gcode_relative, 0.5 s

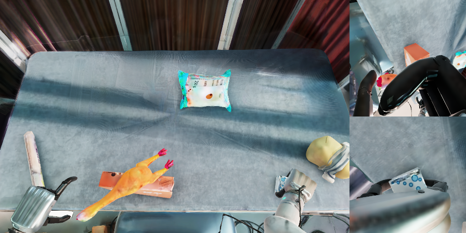R 334 -399 30, 9 16 -98, 72 -69 -5, 61, tips 1 87 126, -8 138 145, -16 79 91, -33 80 77, -49 79 65. L 301 295 151, 31 -52 -80, 86 -20 47, 104, tips -9 66 144, -5 158 149, 11 78 90, 26 80 78, 42 87 67. Camera 188 -36 863, 47 1 -88, -3 -100 -3

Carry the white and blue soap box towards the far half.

T1 G91 G1 X-0.5 Y0.2 Z15.4 A-0.1 B0.0 C-0.1 S14.9
